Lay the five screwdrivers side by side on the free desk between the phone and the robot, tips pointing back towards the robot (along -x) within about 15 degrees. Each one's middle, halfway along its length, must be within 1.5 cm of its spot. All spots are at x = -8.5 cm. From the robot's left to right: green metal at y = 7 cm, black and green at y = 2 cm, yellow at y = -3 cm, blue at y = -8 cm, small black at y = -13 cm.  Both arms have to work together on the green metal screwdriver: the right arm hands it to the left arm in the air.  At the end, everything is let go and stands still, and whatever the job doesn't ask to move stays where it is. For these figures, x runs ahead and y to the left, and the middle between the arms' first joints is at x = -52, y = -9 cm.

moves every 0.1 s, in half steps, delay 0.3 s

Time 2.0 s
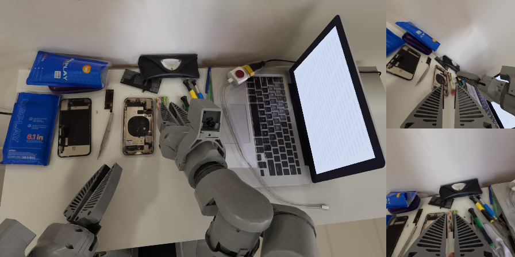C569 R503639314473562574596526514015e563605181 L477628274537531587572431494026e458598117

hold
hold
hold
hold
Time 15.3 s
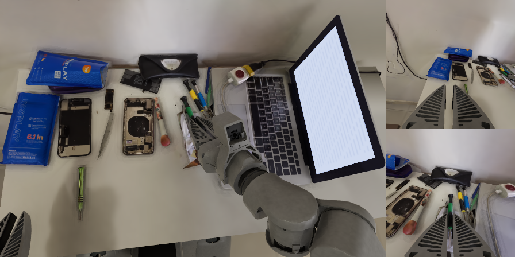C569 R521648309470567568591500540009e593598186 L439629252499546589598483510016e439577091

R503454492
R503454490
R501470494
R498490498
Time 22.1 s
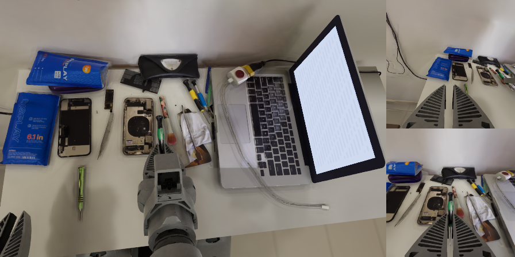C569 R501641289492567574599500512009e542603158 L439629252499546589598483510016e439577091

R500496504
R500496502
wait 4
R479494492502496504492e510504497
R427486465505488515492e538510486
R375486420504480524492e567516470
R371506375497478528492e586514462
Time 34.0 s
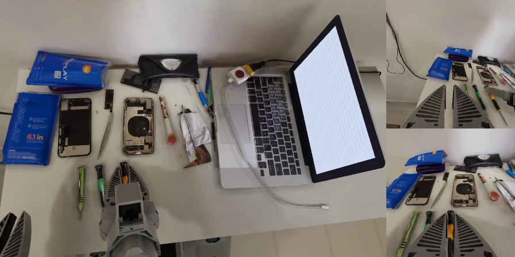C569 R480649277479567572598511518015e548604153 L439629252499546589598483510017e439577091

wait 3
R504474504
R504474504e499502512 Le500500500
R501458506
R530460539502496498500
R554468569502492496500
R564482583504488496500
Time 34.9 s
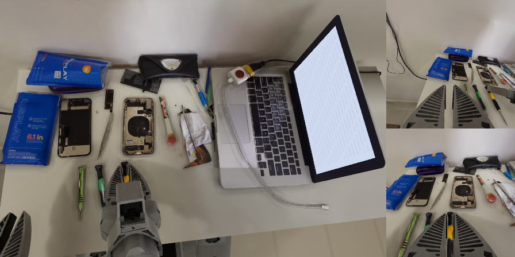C569 R481645277480567571598510518015e548604155 L439629252499546589598483510017e439577091

R566488585504488496500e530506567
R570490585503490494500e535502572
R569494581503490494500
R572492587503488494500
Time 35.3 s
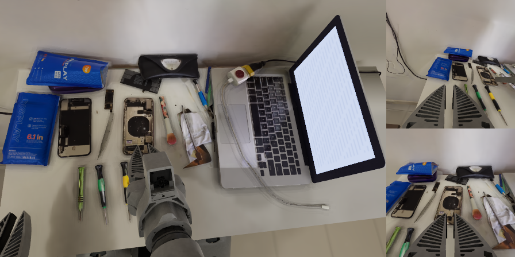C569 R493642290477567571597508524015e552606166 L439629252499546589598483510017e439577091

R574494587503490494500
R572490585503490494500
R568490583502490496500e591470575
R561488574504494496500e584468564
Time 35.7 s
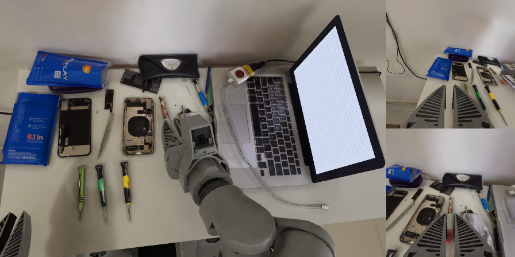C569 R507642306474567570595504531015e562605180 L439629252499546589598483510017e439577091

R558488566504496496500
R540492548502494498500
R529492537
R514494521
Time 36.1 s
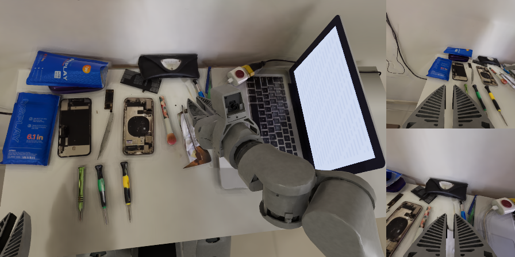C569 R520641320472567569593501536015e577600193 L439629252499546589598483510017e439577091

R503494510
R496496504
R496496504
R496496504
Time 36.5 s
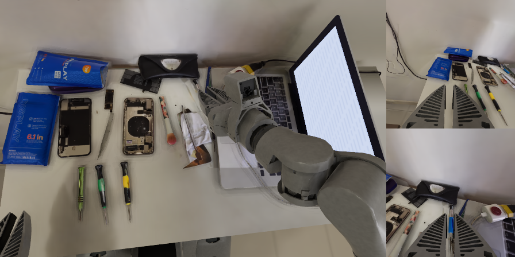C569 R526641326471567568592500538015e582597198 L439629252499546589598483510017e439577091

R498496502
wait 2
R494506518500504500500
R491512535500510500500
R490520539502508500500
R489524533
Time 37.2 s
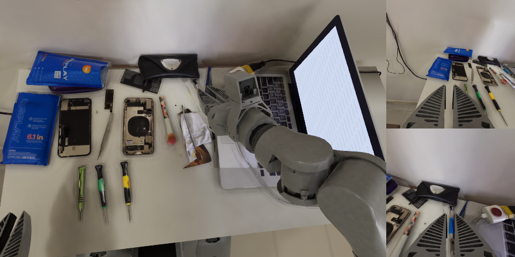C569 R525641327471567569592500538015e582597198 L439629252499546589598483510017e439577091

R494526522
R497522514
R497518506
R498512502
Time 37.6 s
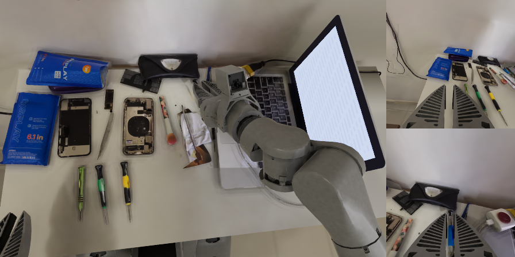C569 R523646333474567570594500535015e578597201 L439629252499546589598483510017e439577091

R500506500
hold
R500504498498500500484
R500504498498500500484
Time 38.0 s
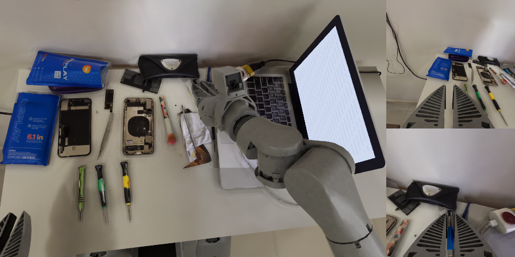C569 R523649335474566570594500535015e577597201 L439629252499546589598483510017e439577091

R498502498500500500494
R498502498500500500494
R500502498500500500494
R501486494
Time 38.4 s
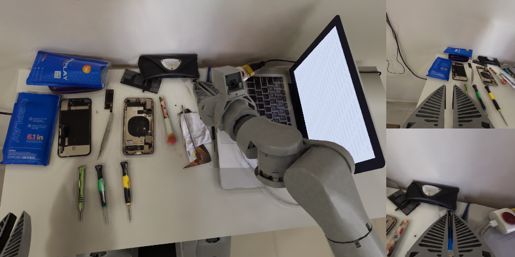C569 R523649335474566570594500534007e577596201 L439629252499546589598483510017e439577091

R503470492
R505458492
R505456490
R503472492e511494507
R500490496e512494505
R504494502
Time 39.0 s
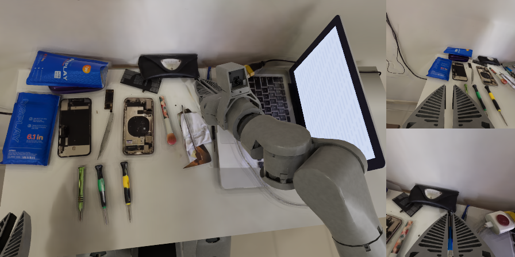C569 R523644333474566570594500535007e577596202 L439629252499546589598483510017e439577091

R500492504
R498494504
R498496504
hold
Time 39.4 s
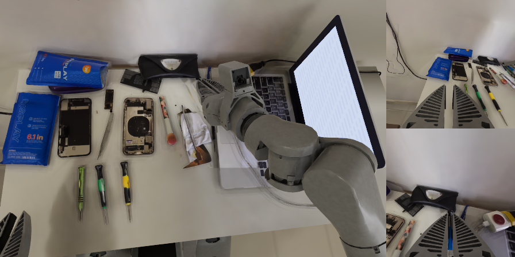C569 R524641332474567570594500535007e579596202 L439629252499546589598483510017e439577091

hold
hold
R487500473500502500494
R471502445498504502494
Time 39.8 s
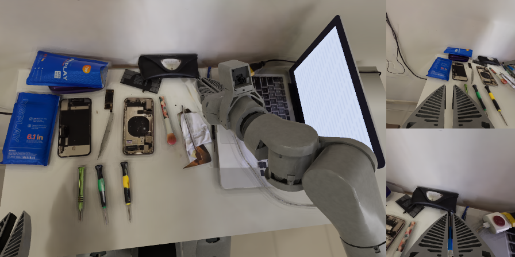C569 R524640333474566570594500535007e578596201 L439629252499546589598483510017e439577091

R452510413498506504494
R444512396498508504494
R439514384495508506494e468534417
R441512386495508506494e468528415
R442512390498508504494
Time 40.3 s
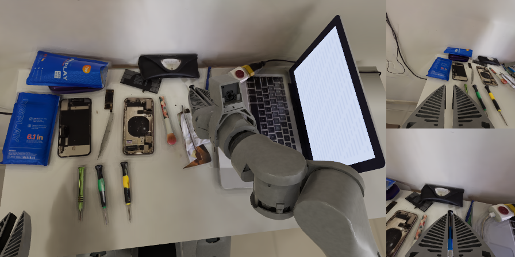C569 R518640322477566572595500531007e574600194 L439629252499546589598483510017e439577091

R439510388497508506494
R444508392497508506494
R448508395498508504494e442504388
R457512407500508502494e442496394
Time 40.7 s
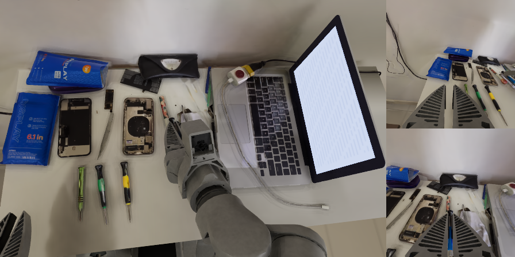C569 R506641300479566572597503525007e566606177 L439629252499546589598483510017e439577091

R454518411498508504494
R473532447498508500494
R496542480499510494494
R505532494498506496494e469490469
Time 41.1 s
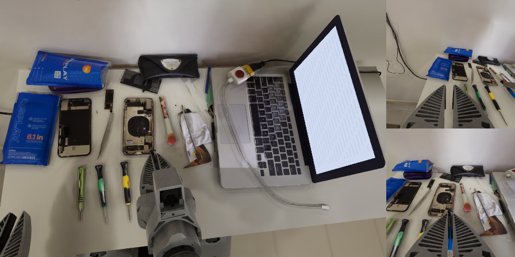C569 R497642283482566573598504520007e558607159 L439629252499546589598483510017e439577091

R502516498e467490469
R499512492498500500514
R502506496500502500510
R504506498500500500507
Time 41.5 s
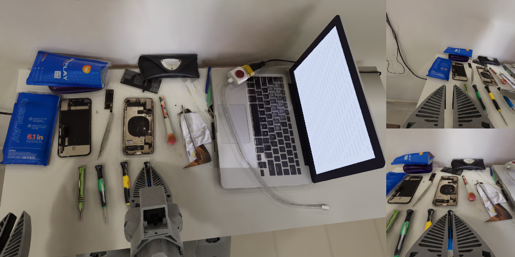C569 R493647276486566574599503516007e553605151 L439629252499546589598483510017e439577091

R502504498
R502502498
hold
hold
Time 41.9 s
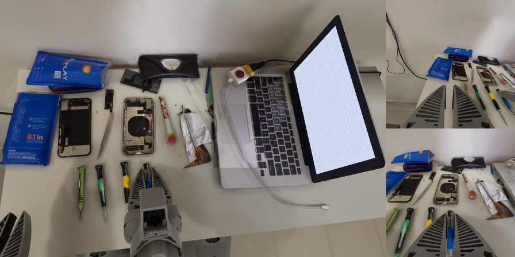C569 R493648276486566573599504515015e552605149 L439629252499546589598483510017e439577091

hold
hold
hold
hold
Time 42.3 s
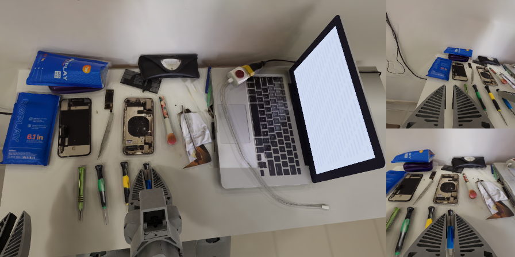C569 R493648276486566573599504516015e551604149 L439629252499546589598483510017e439577091

R504474502
R508448505500502498500
R538452528503504490500e464494515
R567466551506506482500
R583478560508508481540
R588482565510508479540
R596488566508510475540e501504532
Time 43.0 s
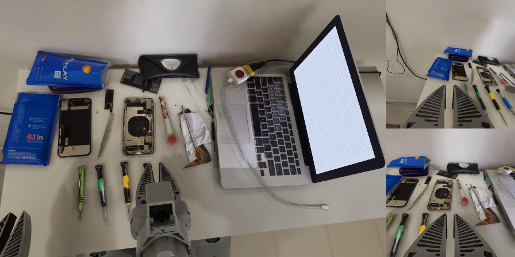C569 R500642279491566574599498514015e548604151 L439629252499546589598483510017e439577091

R596490566508510475540e497502532
R577492558508506481537
R579490558508506481520
R573490553506506482507
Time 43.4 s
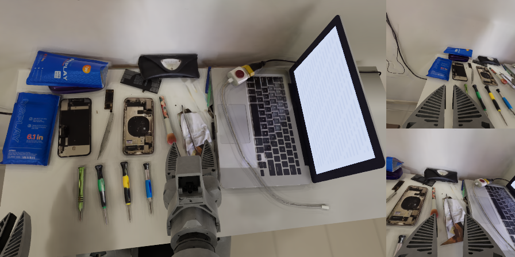C569 R519639292507562578598481506071e549605158 L439629252499546589598483510017e439577091

R562490546506506484500e505500527
R545492534505504488500e499500514
R528496525503502492500
R515496515
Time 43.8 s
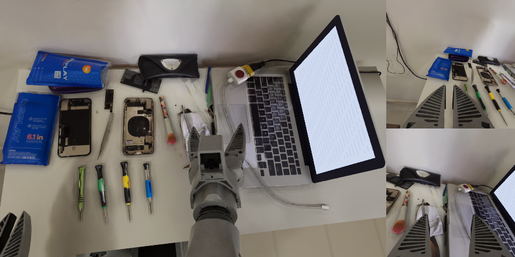C569 R535638302519557580595468500099e551606165 L439629252499546589598483510017e439577091

R505496509
R502496504
R500496504
R500496504
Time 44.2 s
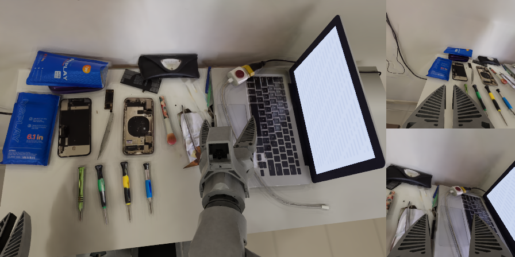C569 R540638306523555580593464499099e552606167 L439629252499546589598483510017e439577091

R500496504
R500496504
hold
hold
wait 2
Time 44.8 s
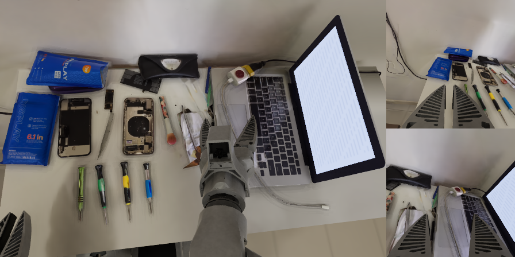C569 R540637306523555581593464498099e551606167 L439629252499546589598483510017e439577091

R507506513498504500500
R514512523494510499500
R518514524492514499500
R518518520492514499500
R515520513494508499500
R509518507494504499500e477492508
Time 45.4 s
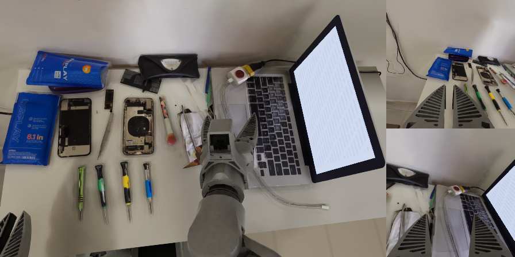C569 R542639308525556579593463496099e549605170 L439629252499546589598483510017e439577091

R506514503e482494500
R498516498
R502512484
R505510468498500500500
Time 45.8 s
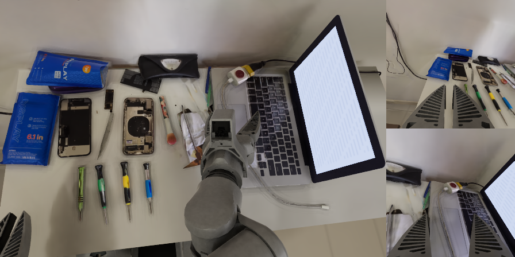C569 R546642312531559575592462492099e544603175 L439629252499546589598483510017e439577091

R507510448
R506512434
R507510426
R507510424e501500430
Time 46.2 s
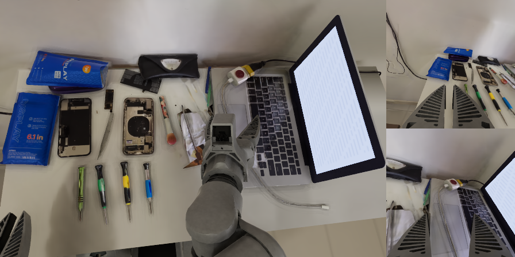C569 R546644309531560574593463492099e543603171 L439629252499546589598483510017e439577091

R507512422e499496428
R507512422
R507512422
R507512422
